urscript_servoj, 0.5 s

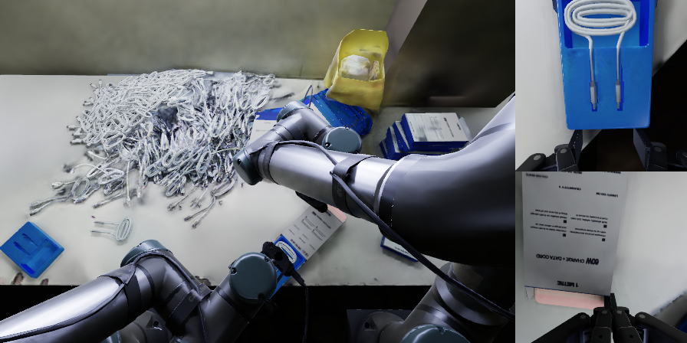R joints -49 -116 -107 -228 -85 80, 383 -176 22, 4 -5 -100, 64 77 -1, 1. L joints -130 -82 -150 -39 91 6, 127 22 13, 0 0 -100, -73 -69 0, 64. Camera 87 13 757, 46 0 -89, 1 -100 0
servoj([-0.8575, -2.0206, -1.8665, -3.9756, -1.4786, 1.3971]) # right
rq_move(253) # right
servoj([-2.2732, -1.4302, -2.6239, -0.6834, 1.5860, 0.1090]) # left
rq_move(69) # left

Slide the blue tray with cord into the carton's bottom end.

rq_move(255) # right
servoj([-2.2785, -1.4589, -2.6025, -0.6726, 1.5861, 0.1042]) # left
rq_move(68) # left
